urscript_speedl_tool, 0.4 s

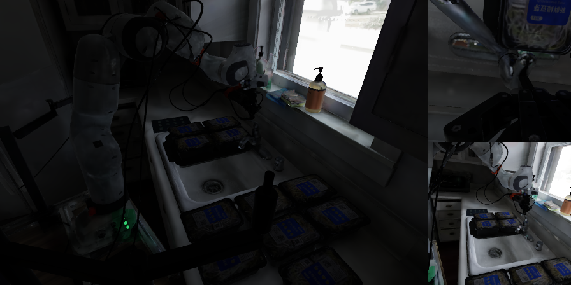R 181 485 1007, 22 96 15, -53 -1 85, 0. Camera 673, 0 53 85, 100 0 0

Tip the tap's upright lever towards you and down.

speedl(in_tool([-0.080, 0.039, -0.086, -0.01, -0.08, -0.12]), a=5)
rq_move(190)
